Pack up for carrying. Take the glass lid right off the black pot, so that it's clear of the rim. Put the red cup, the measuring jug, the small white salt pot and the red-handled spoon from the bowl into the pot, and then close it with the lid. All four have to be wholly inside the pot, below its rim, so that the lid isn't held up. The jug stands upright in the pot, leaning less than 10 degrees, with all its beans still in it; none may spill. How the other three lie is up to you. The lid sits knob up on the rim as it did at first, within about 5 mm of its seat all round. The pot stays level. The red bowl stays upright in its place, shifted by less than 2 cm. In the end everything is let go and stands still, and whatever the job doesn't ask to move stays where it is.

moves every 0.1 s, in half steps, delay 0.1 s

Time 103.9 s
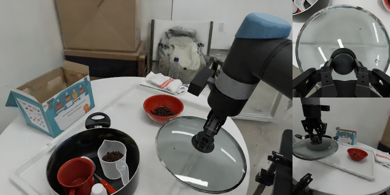C533 R535596349484598509552501585042

R271464537490500490490
R249470516492500487490
R238480492492500487490
R298488485494500491490
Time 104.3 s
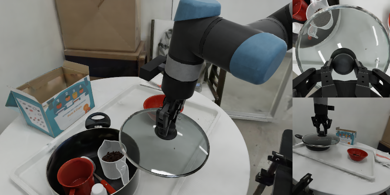C533 R507592354489599505552502585042

R303496466496500491490
R315502454498500490490
R321506442498500490490
R339508441499500492490
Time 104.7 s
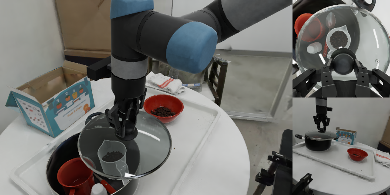C533 R483591350493600503552501585042

R375508449499500494490
R418506464
R453504478
R478502488
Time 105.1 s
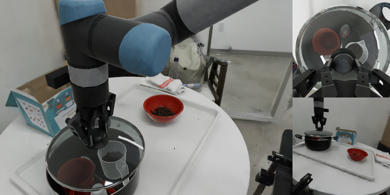C533 R469592344495600503552500585042

R491502494
hold
hold
R504500501
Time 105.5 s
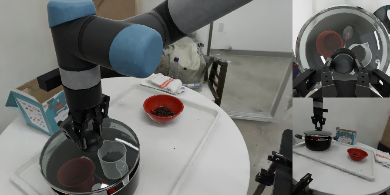C533 R467592343496600503552500585042

R505500503
R505500503
R505500503
R505498503
R503498504
R500496502
R498496502
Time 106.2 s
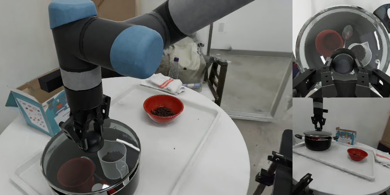C533 R468593343496600502552500585042

R498496500
R498496500
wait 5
R496508503
R494518503500500502490
R494530503
R496540503
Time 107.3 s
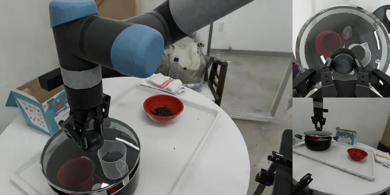C533 R467592344495600503552500585042

R500538502
R502538500
R502536500
R502530500
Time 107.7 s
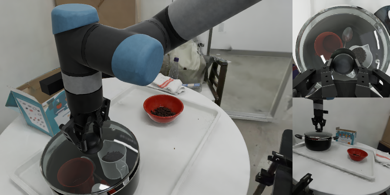C533 R467596344494600503552500585042

R504528499
R506522497
R506520497
R509516496
